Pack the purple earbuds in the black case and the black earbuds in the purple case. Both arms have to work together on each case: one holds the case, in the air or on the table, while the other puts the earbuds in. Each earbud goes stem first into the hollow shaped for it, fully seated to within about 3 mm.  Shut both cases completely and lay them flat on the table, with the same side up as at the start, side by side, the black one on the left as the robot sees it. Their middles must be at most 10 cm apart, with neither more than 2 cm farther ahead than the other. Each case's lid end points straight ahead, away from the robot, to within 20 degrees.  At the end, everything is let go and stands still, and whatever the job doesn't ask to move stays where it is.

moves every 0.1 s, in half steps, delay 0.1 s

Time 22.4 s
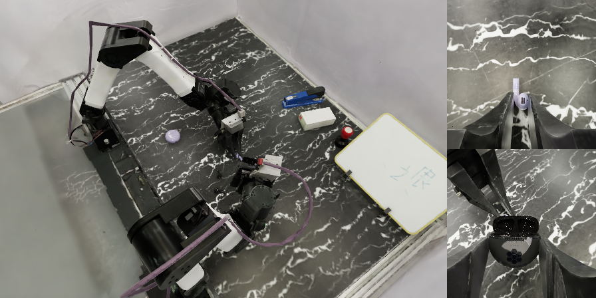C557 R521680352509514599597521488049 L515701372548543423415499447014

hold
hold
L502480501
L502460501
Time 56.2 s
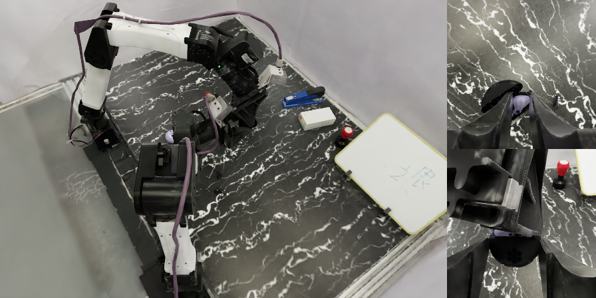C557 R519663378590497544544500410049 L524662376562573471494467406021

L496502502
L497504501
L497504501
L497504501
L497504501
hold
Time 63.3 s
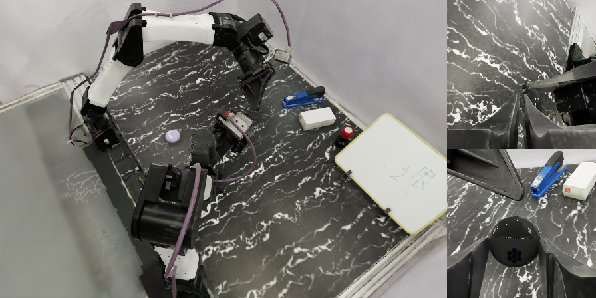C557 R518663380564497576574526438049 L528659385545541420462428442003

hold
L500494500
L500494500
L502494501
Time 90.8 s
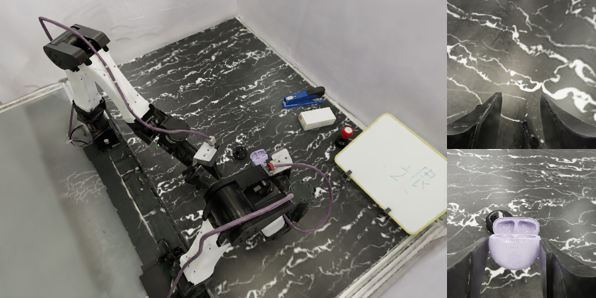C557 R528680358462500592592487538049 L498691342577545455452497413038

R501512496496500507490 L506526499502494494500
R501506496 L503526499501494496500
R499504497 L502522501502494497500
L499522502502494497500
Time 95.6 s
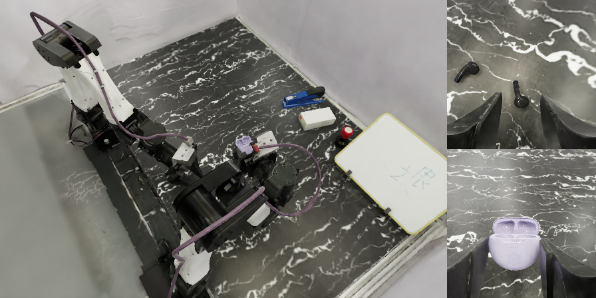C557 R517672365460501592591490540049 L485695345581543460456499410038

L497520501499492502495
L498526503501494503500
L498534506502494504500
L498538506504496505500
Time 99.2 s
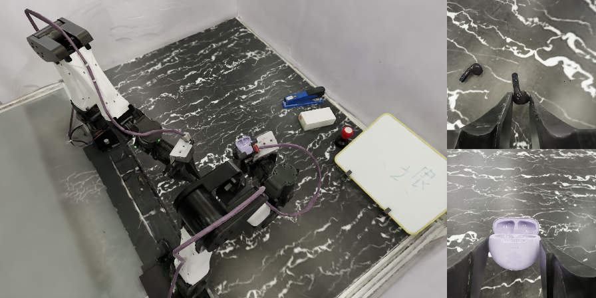C557 R517672365460501592591490540049 L485689345582542462459498409016

L511442560520512520490
L512432565520514520490
L506434564519520522490
L501440565519522526490
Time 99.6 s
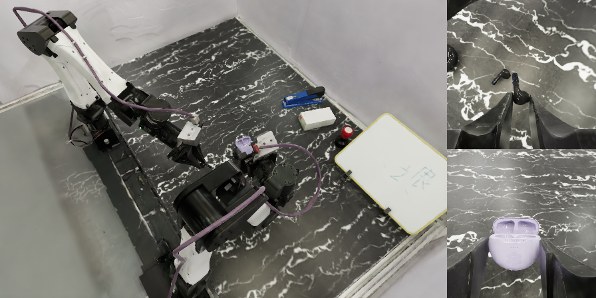C557 R517672365460501592591490540049 L489679354580549464458501409016

L494462546515520521490
R490492505504498498490 L490460544512522522490
R480486509505494496490 L489454543508524524490
R471480512507492493490 L497436553506526523490
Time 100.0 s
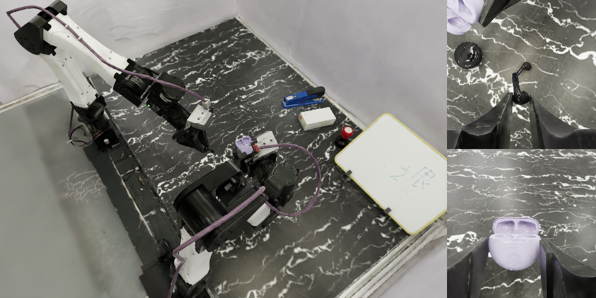C557 R517672365460500591591490540049 L491673362572559463453502412016

R460476517507490493490 L504420553502526525490
R457472518509490489490 L497432546498532532490
R467472514509492489490 L486464529499530535490
R466464516510494488490 L478478524495530537490
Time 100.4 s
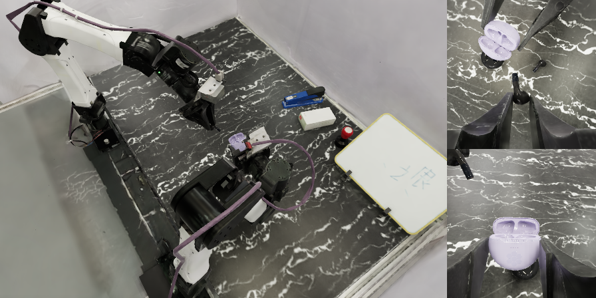C557 R511671367454500589588488546049 L496658371565563458447499416016

R466458516513494487490 L473484516493528536490
R471460515513494487490 L476482508491524528490
R471462515513496487490 L481488504491520521490
R477466514512496486490 L479500499492516516490
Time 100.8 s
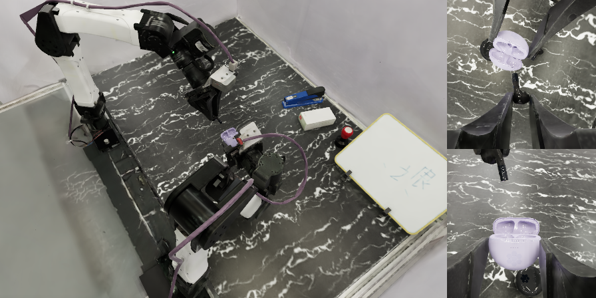C557 R506668369450499586585484549049 L497654374553570452440490420016

R477464514513496487490 L487502494493514514490
R480464513513498487490 L495500497493510510490
R489470510509500489490 L498500496494508506490
R497472508508502491490 L501502496493506503490
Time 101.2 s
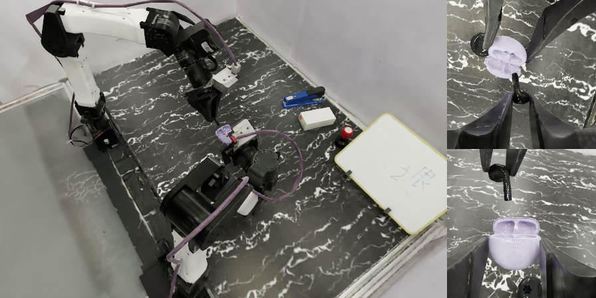C557 R503667370447498585583480552049 L496656374547572449438486423016

R501474506508502491490 L502504494494506501490
R501478506507504493490 L504508493494506501490
R501482506506502494490 L507510493494504501490
R502482504506502494490 L504508493494504501490
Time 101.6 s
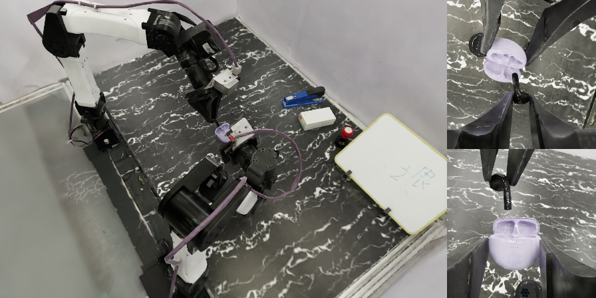C557 R502665371447497585583478552049 L496656374546572448437485424016

R501484503505502496490 L502506494494504501490
R501488503 L499504494496504502490
R501492503 L499504494496504502490
L496506495495504504490
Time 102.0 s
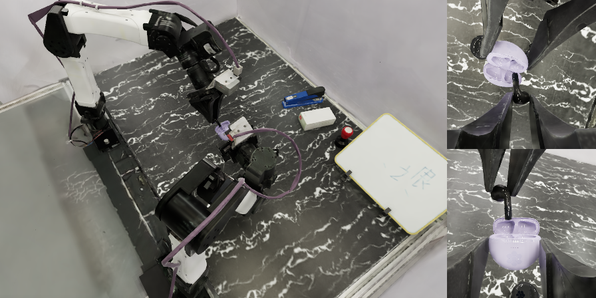C557 R503663371447497585583475550049 L497657374547572448437485424016

L496506495495504504490
L498504496496504502490
L497502498
hold
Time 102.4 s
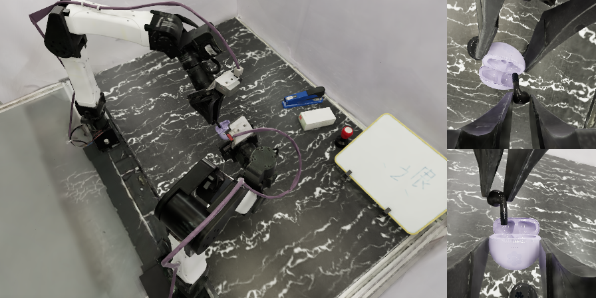C557 R503663371447496585583475550049 L497657373545571446437484425016

hold
hold
hold
hold
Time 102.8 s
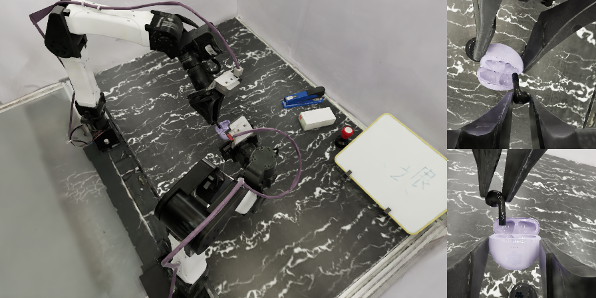C557 R503663371447496585583475550049 L497657372545571446436483425016

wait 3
L502506501
L504508501
L507512500
L512514500
L512512500
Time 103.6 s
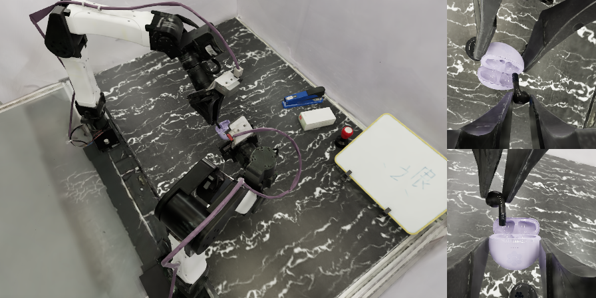C557 R503663371447496585583475550049 L497658373544571446436483425016

L512508500
L510502499
L510500499
L510500499
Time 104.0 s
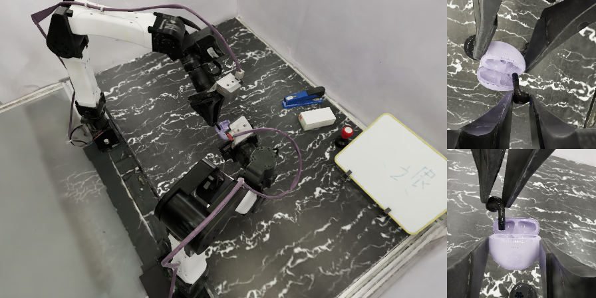C557 R503663371447496585583475550049 L497659373543572446436482425016

L510500499
L508500498
L506502499
L503502499
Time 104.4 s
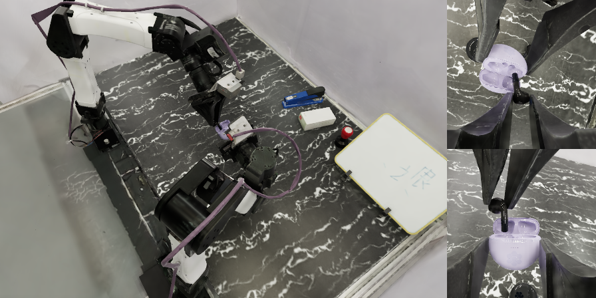C557 R503663371447496585583475550049 L498659373544571446436483425016

hold
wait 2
L501502498
L504504498
L505506496
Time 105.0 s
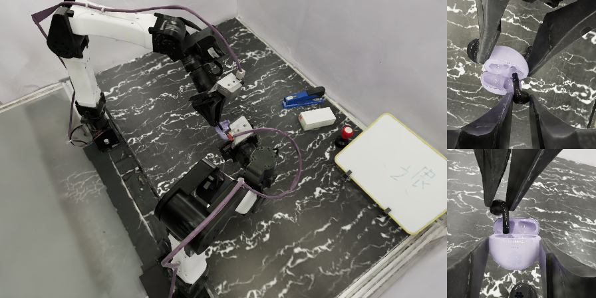C557 R503663371447496585583475550049 L498659373545571446436483425016

L506504494
L506500494
L506496494
L507494493
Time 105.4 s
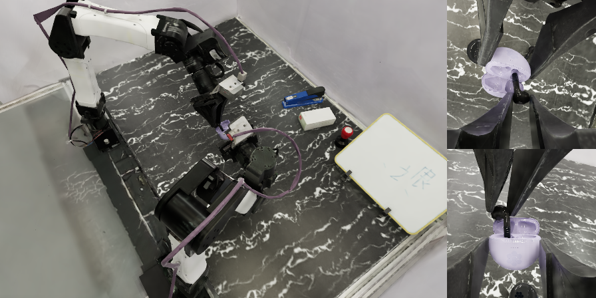C557 R503663371447496585583475550049 L499661373544571446436483425016

L507490493
L507488493
L507486493
L506486494
L506486494
L506486494
L506486494
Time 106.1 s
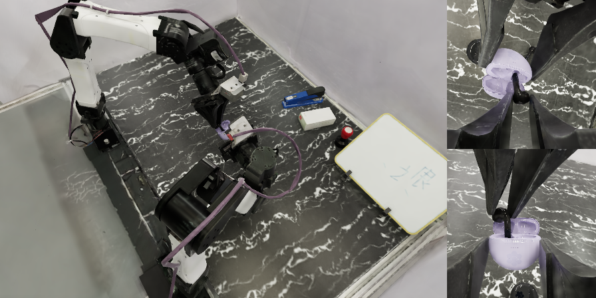C557 R503663371447497585583475550049 L499661372544572446436482425016

L504488498
L501492498
hold
hold
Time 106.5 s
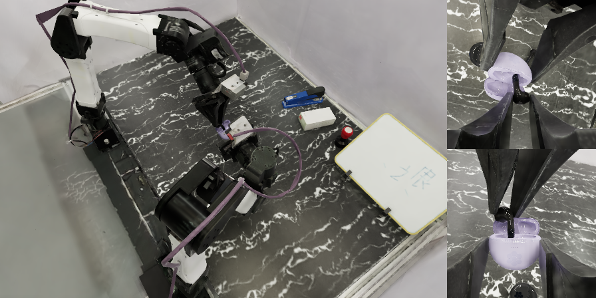C557 R503663372448496585583475550049 L500660372545571446436483425016

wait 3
L501500498
L503502495
L504504493
L507508493
L507512493
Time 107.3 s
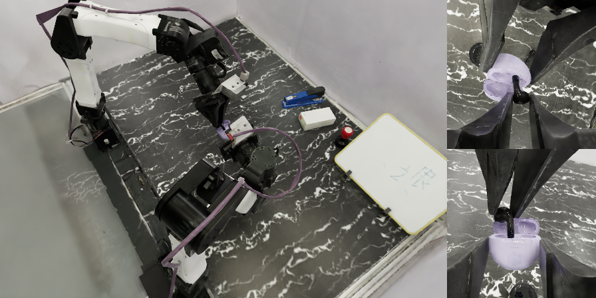C557 R503663371447496585583475550049 L500660372545571446436483425016

L508514491
L511514490
L510516488
L508514491
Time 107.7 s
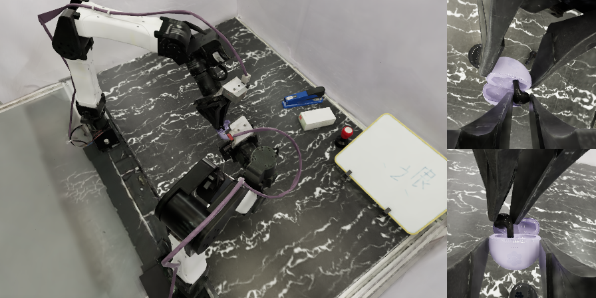C557 R503663371447496585583475550049 L501661371545572447437483425016

L506514494
L505510496
L504510498
L502510497
L502510497
L502510497
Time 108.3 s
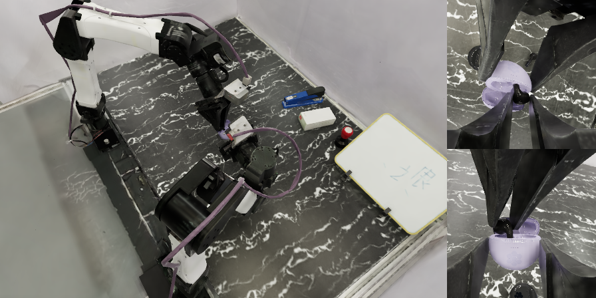C557 R503663371447496585583475550049 L502661370545572447437483424016

L502508497
L501506498
L498504499
hold
